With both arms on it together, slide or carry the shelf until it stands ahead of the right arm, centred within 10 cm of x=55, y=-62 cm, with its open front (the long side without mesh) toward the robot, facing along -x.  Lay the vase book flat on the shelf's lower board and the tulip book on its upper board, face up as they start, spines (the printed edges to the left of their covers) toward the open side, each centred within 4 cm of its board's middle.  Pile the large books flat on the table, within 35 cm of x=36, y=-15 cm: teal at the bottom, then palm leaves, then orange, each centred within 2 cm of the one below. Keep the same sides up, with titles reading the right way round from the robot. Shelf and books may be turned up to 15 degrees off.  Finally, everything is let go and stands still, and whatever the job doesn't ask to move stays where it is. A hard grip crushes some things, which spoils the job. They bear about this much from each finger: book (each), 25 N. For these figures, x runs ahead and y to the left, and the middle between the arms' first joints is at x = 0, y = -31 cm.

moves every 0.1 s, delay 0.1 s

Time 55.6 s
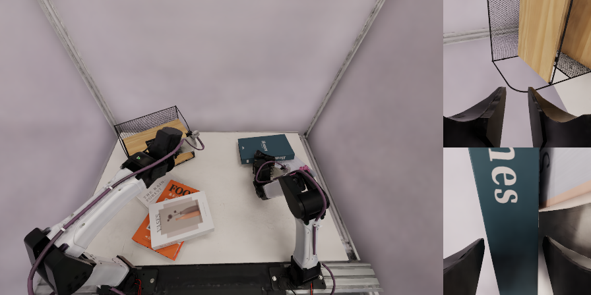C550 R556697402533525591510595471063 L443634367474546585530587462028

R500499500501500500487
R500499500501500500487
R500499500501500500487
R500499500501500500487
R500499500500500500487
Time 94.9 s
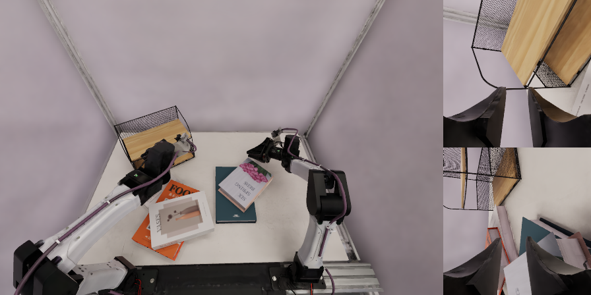C550 R534678392420527554541590516027 L437643363472535589557581487028

R474480507517511484500 L486501497516490482500
R476481505516511485500 L485504495514491483500
R469475503518510485500 L484506494514491484500
R466473503519510485500 L484506495515491483500
R471475504518510486500 L485506495514492484500
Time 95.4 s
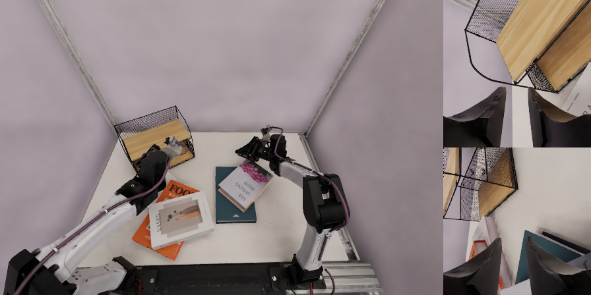C550 R522675392429530563555580524027 L433647361468527591570572503028

R469475504518511485500 L483507495514492483500
R469474505518512485500 L484506496515491483500
R473474506517512486500 L484506496515492483500
R470469507519512486500 L485508496515492483500
R470464509520512486500 L484508496515492483500
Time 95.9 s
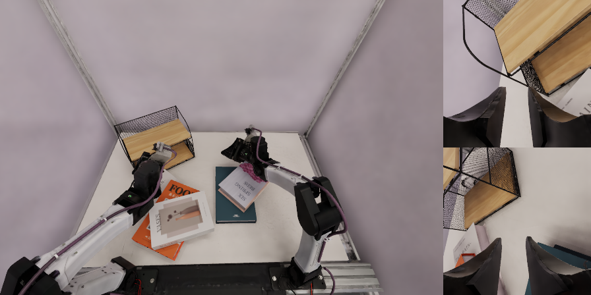C550 R506675389437533570569566530027 L427653359464521591579559518028

R473460512520512487500 L485506497514492484500
R470460512521512486500 L484506498515492483500
R470467513520513485500 L484506498516491482500
R477477512516513486500 L486505498515492484500
R474485513515513485500 L486505499516492483500
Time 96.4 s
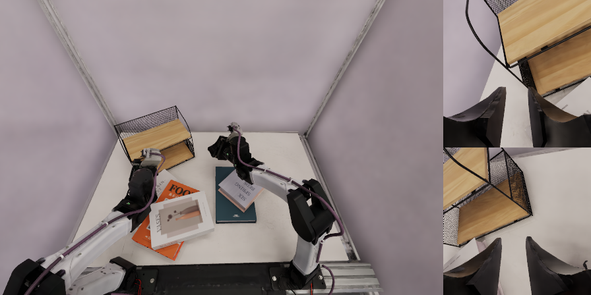C550 R490665390446525581579549537027 L421659357458515589584543532028

R474489513515514483500 L485504500517492482500
R483488513513513486500 L487503501514493485500
R482487511514513485500 L488504502513493484500
R486487510514513486500 L490504504513493485500
R488486512514512487500 L491507504511494486500
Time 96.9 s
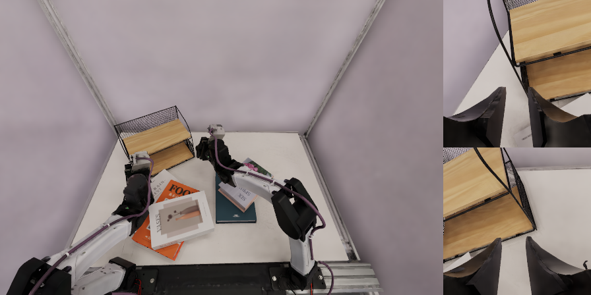C550 R479665392457521588588531536027 L417659357452508588587522545028

R488488511514511487500 L491509504509494487500
R490488510514511488500 L493506504509495489500
R493485512514510490500 L494504504508495490500
R495483510514510492500 L495505503506496492500
R497483510513509492500 L496505502505497493500
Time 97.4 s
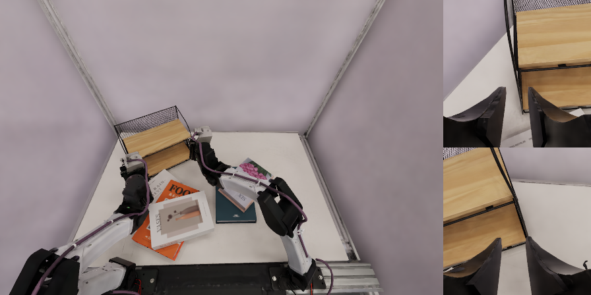C550 R473667394466516592594513532027 L414661359448506585585507552028

R498483509513509493500 L496504501504497494500
R498485509513509493500 L497505501503497495500
R499485507511507495500 L497506501502498497500
R500486506509506496500 L498506501
R501485505509506497500 L498505500
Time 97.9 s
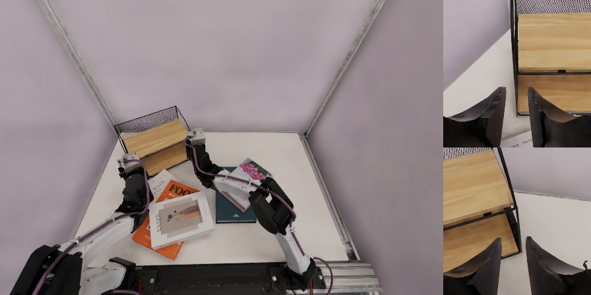C550 R472668396471511595596502529027 L414661359446504584584501554028

R501482504508505498500 L498505499
R500483503507505500500 L498506499
R500484501505504500500 L498506499
R500484501504503501500 L499505500
R500485501504503501500 L499502500
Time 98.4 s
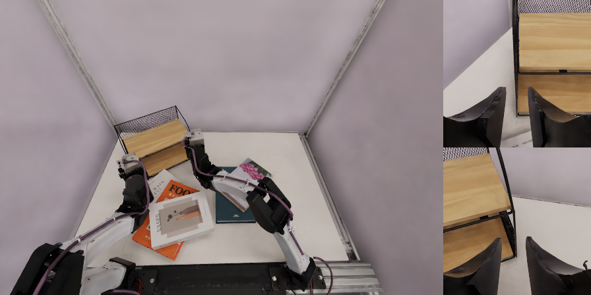C550 R472668397474508596596498527027 L413662359446505584584500554028

R500486501504503501500
R499487500504503502500
R499491500502502501500
R500497500
hold
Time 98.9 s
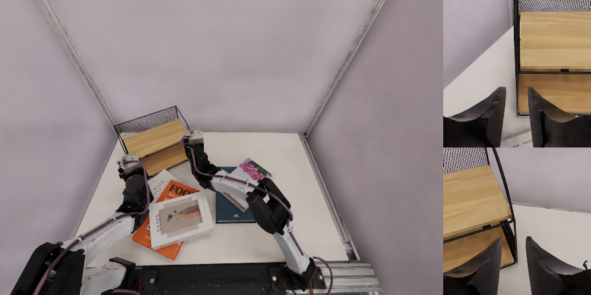C550 R472663397476503597597499524027 L413662359446505584584500554028

R501504501
R501504500
R501504500
R501503500
R501503500
R501503500
R501503500
R501503500
R500502504 L499500503
R499501507 L497500505
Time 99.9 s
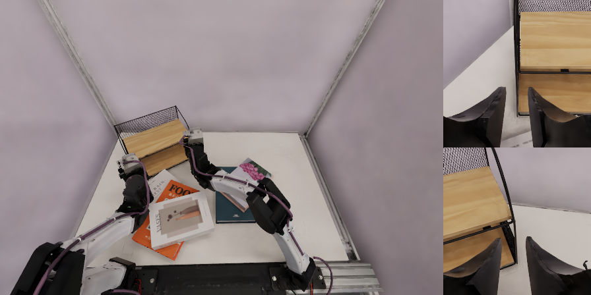C550 R472663397476504597597499524027 L413662359445505584584500555028

R497500516 L493500512
R495498522 L491500519
R497497520 L495499519
R499498520 L498493522502503499500
R498499517 L500485523504503499500
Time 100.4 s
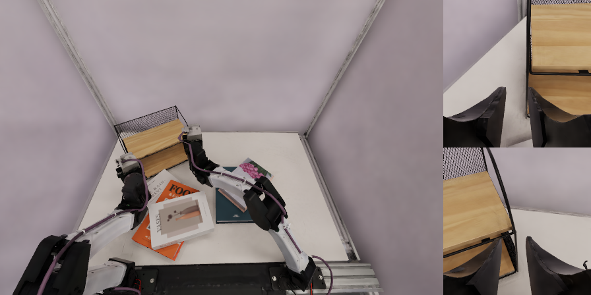C550 R471664403478504597598499522027 L408667361443508582582504557028

R495498515 L499483523505503498500
R495499513 L499485522505503499500
R496500511 L501487519504503499500
R497499511 L501487519504503499500
R497498511 L501486518504503499500
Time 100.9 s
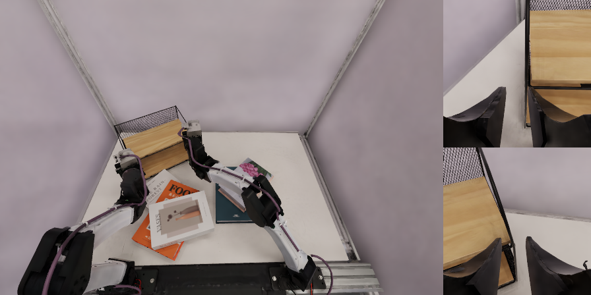C550 R469664408478505597597499522027 L406666365444508582583503556028

R498498509 L501486516504502499500
R498498508 L502487515504502499500
R498499508 L502488516504502499500
R497498506 L502488514504502499500
R498498504 L502487513504502499500
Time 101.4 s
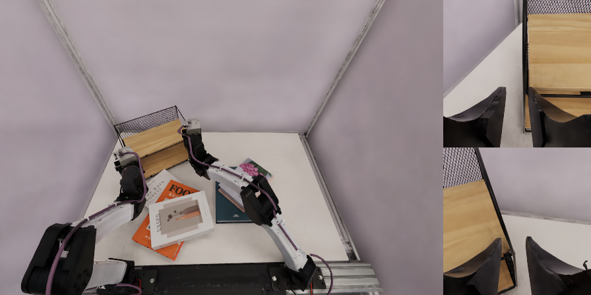C550 R469664411478505597597499522027 L405666368444508582583503556028

R499498503 L503487511504502499500
R499497502 L503488511504502499500
R499497502 L503488510504502499500
R499497502 L503488510504502499500
R499497502 L504488509504502499500
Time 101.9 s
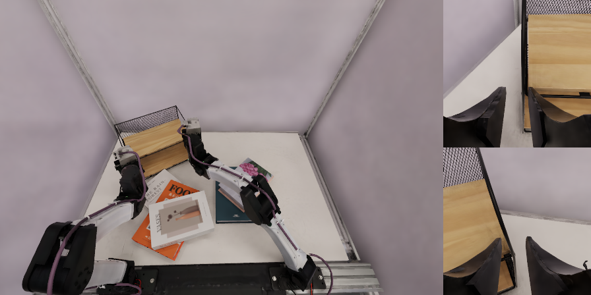C550 R468664411477505597597499523027 L404665369444507583583502556028

R500497502 L503490507503501500500
L502494503
hold
L500503498
L500503498
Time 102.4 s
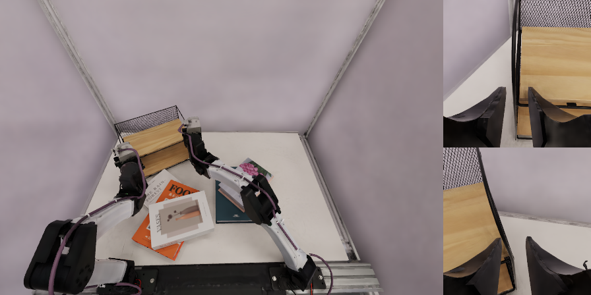C550 R469663412476505597597499524027 L405662371445504584584499555028

L500504498
L500503498
L500503498
L499503498
L499503498
L499503498
L499503499
R500500500501500500472 L499503498499500500472
R500500500501500500472 L499503499499500500472
R500500500501500500482 L499503499499500500482
R503500501500502502495 L499503498
R503500501500502503495 L500503498
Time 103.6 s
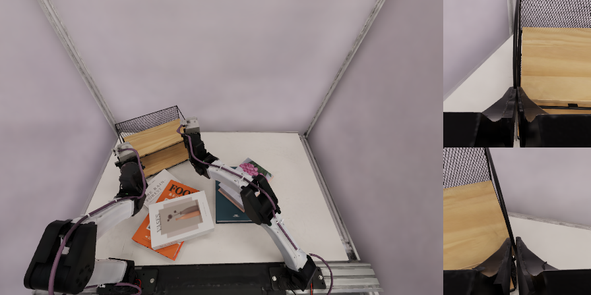C550 R467663411474505596596496526005 L405662371446504584584500554004

R502500501500502503495 L500503498
R502500501500502503495 L499503498
R502500501500502503495 L499503498
R503500500500501503495 L499503499
R503500500500501503495 L500503500
R508500498 L501503504499501500497
R512500496 L502503509499503500497
R521501493 L506503519499505500497
R529501490 L509502529499507500497
R540501486496501499495 L516502539499510500497
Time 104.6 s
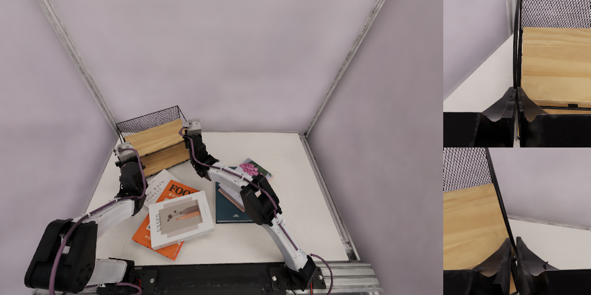C550 R470663410475500597597500525006 L406662373447504585585500553004

R546502485496500497495 L523502545499513500497
R536501488496500497494 L519502535499510500497
R537501490497499497494 L525502532499510500497
R540501490497499497494 L530502529498510499497
R537501490497499497494 L528502526498509499497
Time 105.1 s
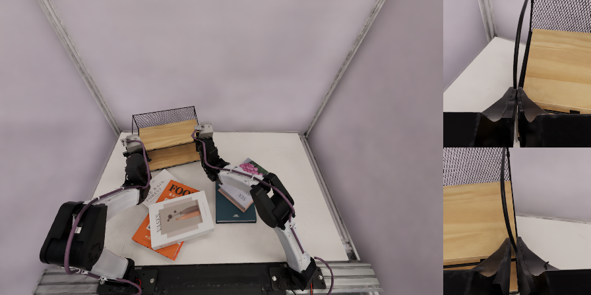C550 R482663406475500597597501525006 L412662385457503590590500543004

R544501492496499496494 L535502526498510499497
R545500494497499496494 L538502525498510499497
R542501493497498496494 L536502522499509499497
R547501495497499496494 L540503521499510499497
R548500496497499496494 L542503519499510499497
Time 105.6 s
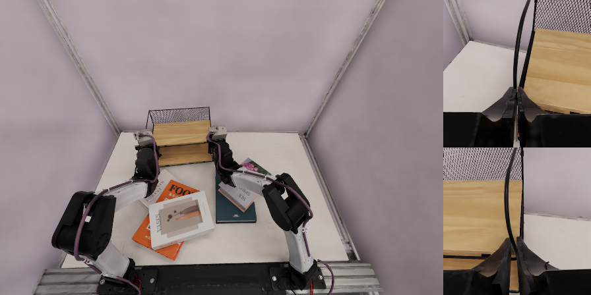C550 R496663405476501597597501524006 L425662393468503595595500532004

R545500496497499496494 L540503517498509499497
R550500497497499496494 L545502517498510499497
R552500498497500496494 L547503515498510500497
R549500497498499496494 L545503514498509500497
R552500498498500496494 L547503513499510500497
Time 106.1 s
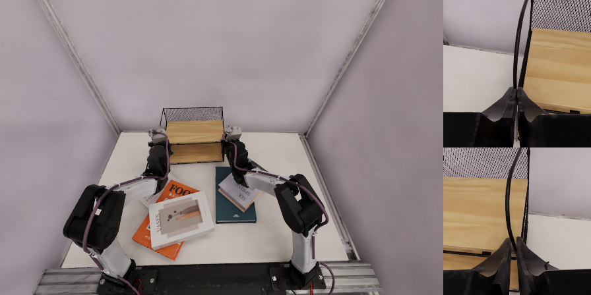C550 R512664405475502597597501524006 L440662397477504597597500523004

R553500498498499496494 L549503512499510500497
R550500498498499496494 L546503511499510500497
R552500498497499496494 L548502510498510500497
R553500497497499496494 L549503510498511500497
R550500497497499496494 L547503509498510500497
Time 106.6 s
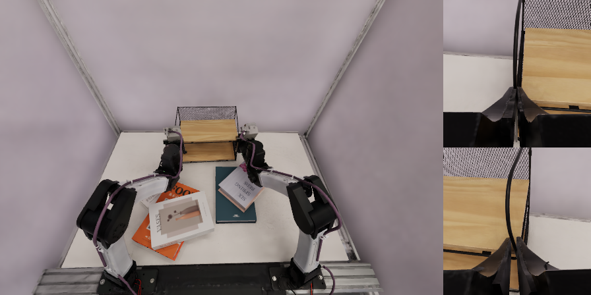C550 R528663407475501597597501525006 L456662400488503599599500512004

R552500496497500496494 L549503509498511500497
R553500495497500496494 L550503508498510500497
R550500494497500496494 L547503508498510501497
R552500493498500496494 L549503507499510501497
R553500493498500496494 L550503506499511501497
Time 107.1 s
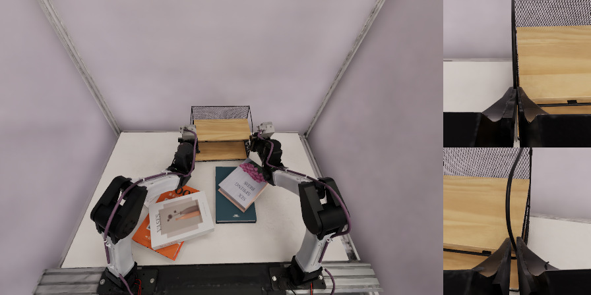C550 R545663409475502597597501525006 L474662402499504600600499501004

R549500493498499497494 L547503506499510501497
R551500493497499496494 L549502506499510501497
R552500492497499496494 L550503506498510501497
R550500491497500496494 L548502505498510501497
R551500490497500497494 L549503505498511501497
